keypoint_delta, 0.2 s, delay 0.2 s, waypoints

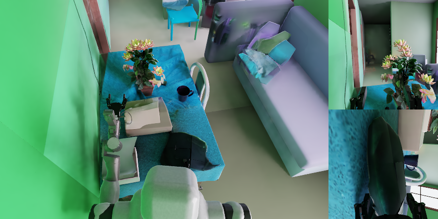R 134 1177 411, -10 38 92, -4 -93 38, 70. L -249 836 670, 0 -27 96, 100 0 0, 70. Camera 1227, 1 82 57, 100 -1 0

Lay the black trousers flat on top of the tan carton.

R500501513500494505500502499 L500501500500499500500500500
